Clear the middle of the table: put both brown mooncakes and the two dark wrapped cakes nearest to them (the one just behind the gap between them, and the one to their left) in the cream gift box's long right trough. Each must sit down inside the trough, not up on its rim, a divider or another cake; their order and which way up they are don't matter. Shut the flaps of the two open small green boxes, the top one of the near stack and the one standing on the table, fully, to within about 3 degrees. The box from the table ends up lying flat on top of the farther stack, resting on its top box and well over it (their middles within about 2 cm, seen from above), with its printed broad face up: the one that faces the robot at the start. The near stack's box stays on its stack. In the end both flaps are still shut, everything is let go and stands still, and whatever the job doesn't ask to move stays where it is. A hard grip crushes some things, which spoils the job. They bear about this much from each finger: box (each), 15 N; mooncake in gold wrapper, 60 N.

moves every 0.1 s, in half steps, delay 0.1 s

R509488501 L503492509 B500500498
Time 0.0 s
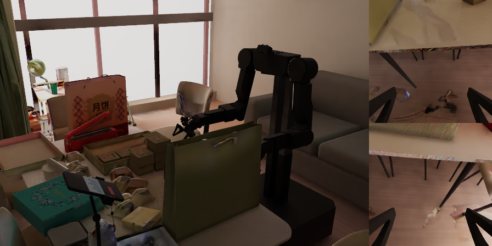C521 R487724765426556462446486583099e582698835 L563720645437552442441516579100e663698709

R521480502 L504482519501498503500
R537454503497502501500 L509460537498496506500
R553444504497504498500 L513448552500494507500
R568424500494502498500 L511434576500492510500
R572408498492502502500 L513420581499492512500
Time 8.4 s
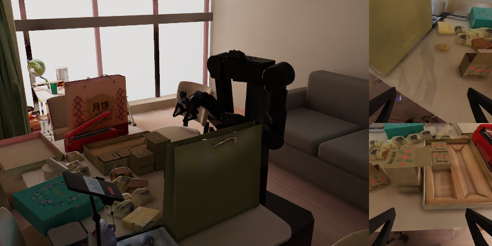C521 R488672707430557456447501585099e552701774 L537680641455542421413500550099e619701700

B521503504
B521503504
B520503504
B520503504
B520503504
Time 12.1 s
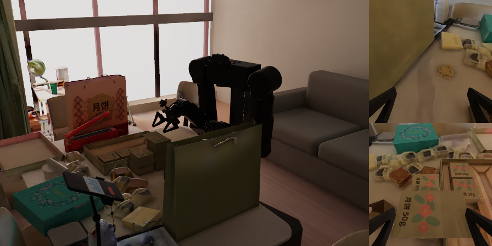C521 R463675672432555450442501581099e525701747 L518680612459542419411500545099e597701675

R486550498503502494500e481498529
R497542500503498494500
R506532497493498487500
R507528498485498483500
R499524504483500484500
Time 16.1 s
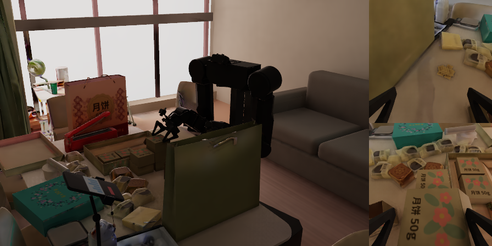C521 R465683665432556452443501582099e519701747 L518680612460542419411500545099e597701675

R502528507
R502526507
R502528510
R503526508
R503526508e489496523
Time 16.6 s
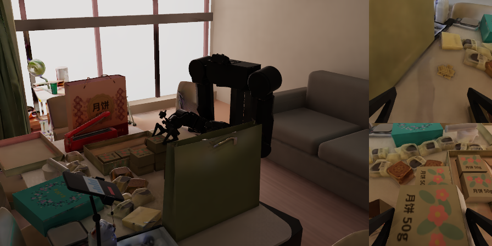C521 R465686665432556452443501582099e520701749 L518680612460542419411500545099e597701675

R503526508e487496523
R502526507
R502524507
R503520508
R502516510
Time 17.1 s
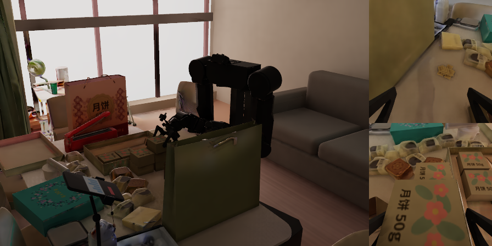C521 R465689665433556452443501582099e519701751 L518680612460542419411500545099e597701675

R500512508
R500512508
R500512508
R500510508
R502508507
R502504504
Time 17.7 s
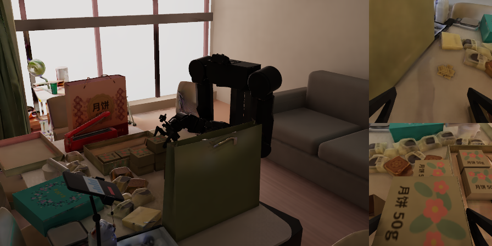C521 R465690666433557452442501582099e519701752 L518680612460542419411500545099e597701675

hold
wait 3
R500500500500500500495
R500500500500500500495
R500500500500500500495
R500500500500500500495
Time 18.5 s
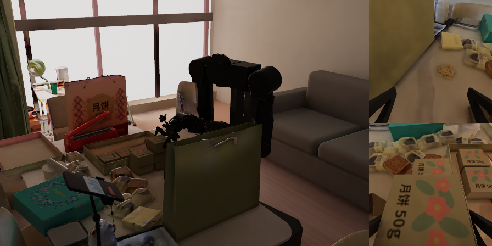C521 R465690666433557452442501582094e519701752 L518680612460542419411500545099e597701675

R500500500500500500495
R500500500500500500495
R500500500500500500495
hold
hold
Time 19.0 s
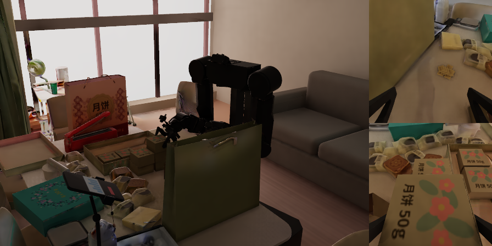C521 R465690666433557452442501582086e519701752 L518680612460542419411500545099e597701675

hold
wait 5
R500498500500500500514
R500496500500500500514
R500482500500500500510
R499466499
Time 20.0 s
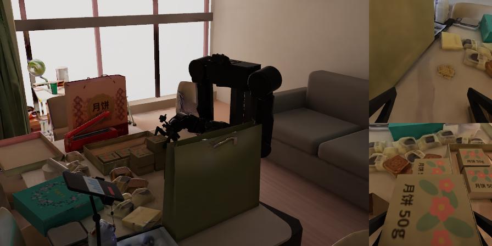C521 R466691666434559453442501582098e518701751 L518680612460542419411500545099e597701675

R494426497
R491388492492500506500
R472392471486486509500
R459416456485470508500
R439452462490468510500
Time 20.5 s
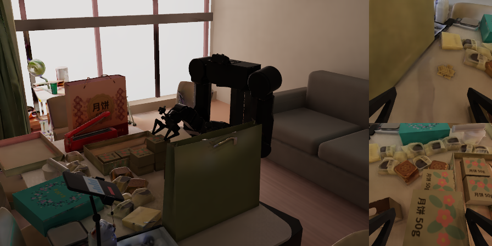C521 R465677660443559443431503572099e507699746 L518680612460542419411500545099e597701675

R427468470493470513500e400472521
R435488464497468509500
R431492460497470509500
R430494461502470507500
R432498461506470505500
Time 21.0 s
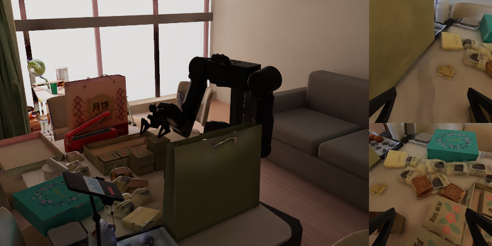C521 R454673650463553424410501544099e484692750 L518680612460542419411500545099e597701675

R434500459509470505500
R435504461513470504500
R439510459518472504500
R446512458521472504500
R458516457526472502500
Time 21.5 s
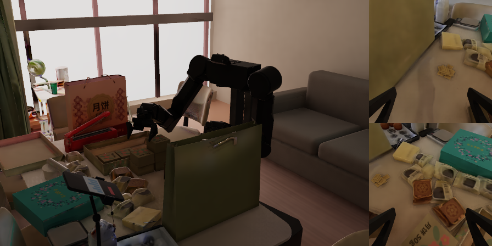C521 R443675639486561422401496515099e465679746 L518680612460542419411500545099e597701675

R459518462527474503500
R462518461528474502500
R465518464530476501500
R465518464528478502500
R472518463528478502500
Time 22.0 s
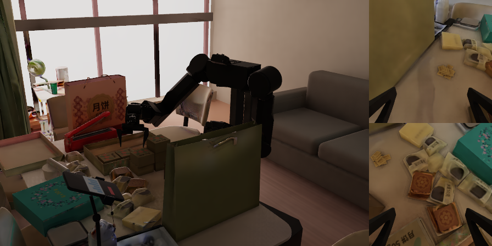C521 R436680632501578438401493488099e451665734 L518680612460542419411500545099e597701675

R478522460531478502500e457422429
R484520452530476501500e462416418
R476532458533476503500
R476546458531478502500
R486572465525482499500
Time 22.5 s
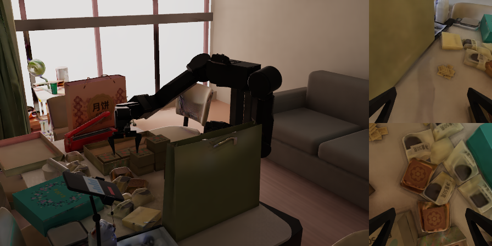C521 R431687624511592462407497465099e444650718 L518680612460542419411500545099e597701675

R487586474521488501500
R491582489514496500500
R497568494508502500500
R500542494
R505532494
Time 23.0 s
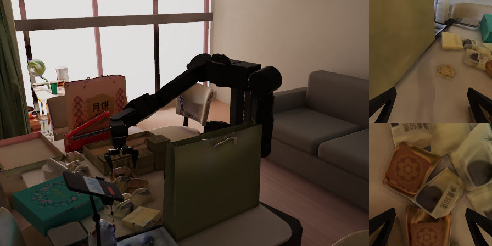C521 R428705622512595470408500461099e446645706 L518680612460542419411500545099e597701675

R510514490
R511504491
R510498490
R511498488
R510498490
R510500490
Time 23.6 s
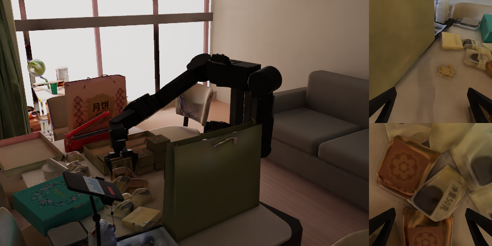C521 R428707622512595471408500461099e446645705 L518680612460542419411500545099e597701675

R508498491
R503498494
hold
hold
hold
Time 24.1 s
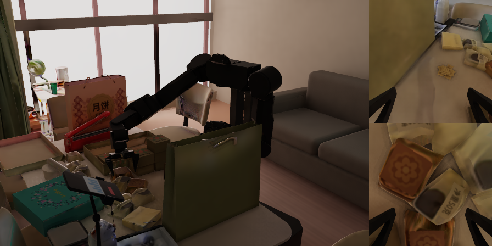C521 R429707621512595471408500460099e447645703 L518680612460542419411500545099e597701675

hold
R494508497500496500496
R489520497500494500500
R486530500
R489534503
R493536507
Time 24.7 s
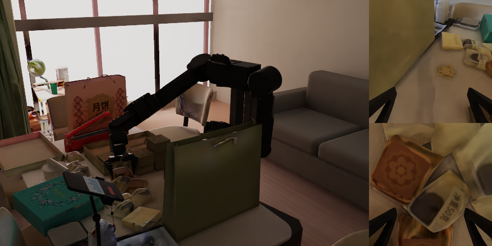C521 R428712620513595471410499457095e448643699 L518680612460542419411500545099e597701675

R496534504
R496526502
R496520502
R496508502
R494500503
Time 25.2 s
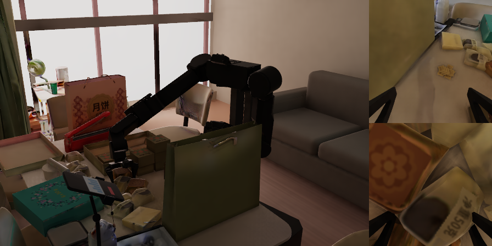C521 R428719620513595472410500457095e450642695 L518680612460542419411500545099e597701675

R496494499
R497496497
R496494499
R496496499
R497496497
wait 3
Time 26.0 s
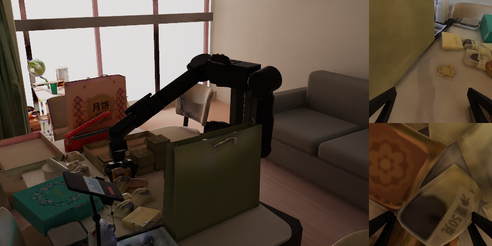C521 R428719620513595472409500458095e450641694 L518680612460542419411500545099e597701675

hold
R500500500500498500494
R501500499500498500494
R500500500500500500488
R501498499499500499488
R501498499499500499488
R499498499500500500488
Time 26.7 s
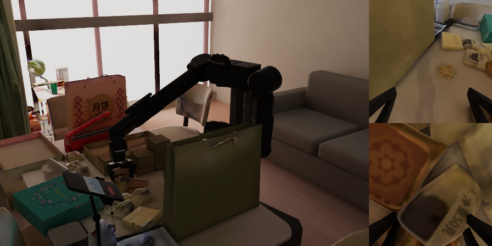C521 R428719620513595472410500457075e450641694 L518680612460542419411500545099e597701675

R500500500500500500488
R500500500500500500488
R501500499499500499488
R500500500500500500488
R499500501500500500488
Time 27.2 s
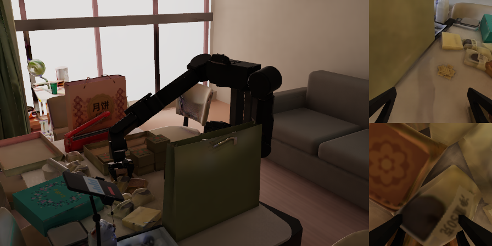C521 R428719620514595471410500457060e450641694 L518680612460542419411500545099e597701675

R500500500500500500494
R500500500500500500494
R493486499500500500494
R486472500500500500504
R475438501
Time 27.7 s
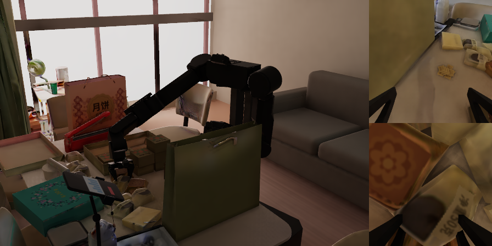C521 R427718621514595473410500456060e449640695 L518680612460542419411500545099e597701675

R473412499
R473386502493500502500
R479372505493500502500
R491374521490502502500
R500388541492504503500
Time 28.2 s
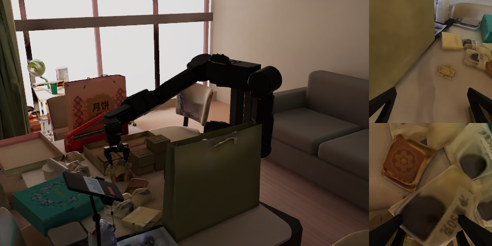C521 R423693623514596475409503459060e444640707 L518680612460542419410500545099e597701675

R509432583492508503500
R518472608494512503500
R523492624497514503500e484526656
R524490620496514504500e487498650
R523488624500510508500
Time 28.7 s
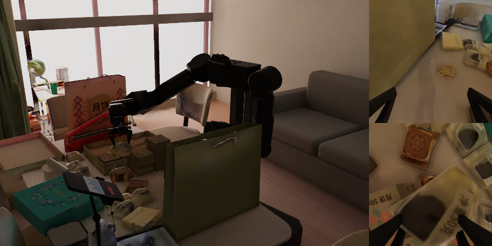C521 R424684648509595471403501475060e441646736 L519680611460542419410500544099e597701675

R534498621499510501500
R537504621499512501500
R527492622497514503500e512450638
R524486622497514503500e515428635
R523492632506514506500
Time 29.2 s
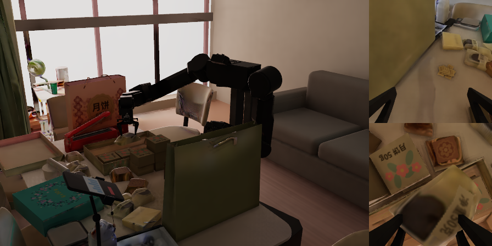C521 R428683677503595468400500490060e443640768 L519680611460542419410500544099e597701675

R536504625503514500500
R538502622501512499500
R527492625501516501500
R524490625501518501500
R531506624503514500500
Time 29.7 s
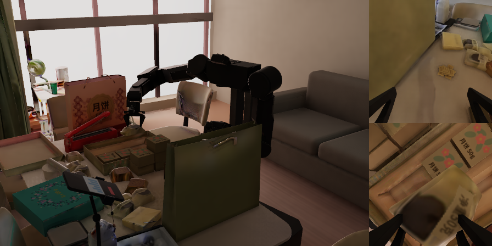C521 R433684706498594467400501508060e451620793 L519680611460542419410500544099e597701675

R530520622506514500500
R529556603507512498500
R532588586510508496500
R531606549507502493500
R519604529506502494500
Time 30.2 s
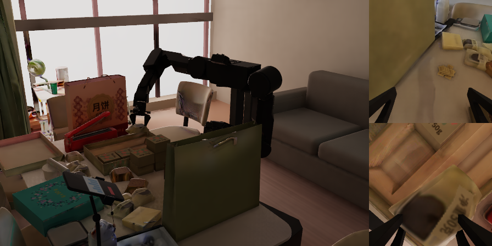C521 R437697726494595468401499516060e456604800 L518680611460542419410500544099e597701675

R503590511
R506580511
R503558511
R503544511
R505524510
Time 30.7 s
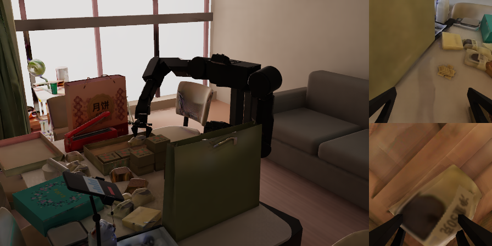C521 R437712726494594468402500518060e454614798 L518680611460542419410500544099e597701675

R503514511
R505510510
R506508508
R506508508
R507508507
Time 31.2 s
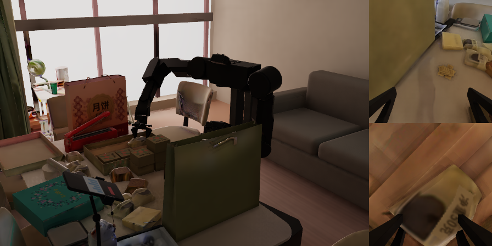C521 R437713727494595468402500518060e454615798 L518680611460542419410500544099e597701675

R506506506
R503504503
hold
hold
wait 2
R499500501500500500517
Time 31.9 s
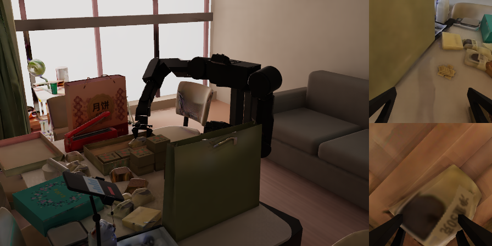C521 R437714727495595469402501518060e454615798 L518680611460542419410500544099e597701675

R499498501500500500517
R500484500500500500512
R500468500
R500432497
R498400496
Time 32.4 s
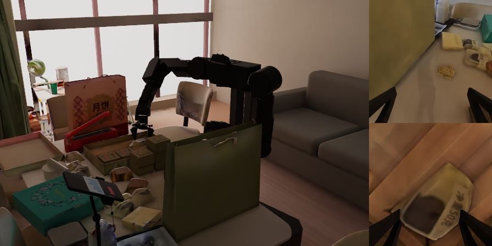C521 R438711729497595470402503520075e455611799 L518680611460542419410500544099e597701675

R494372486497496506500
R495360476494496506500
R502366452496496504500
R504374435499494504500
R511402392493494502500
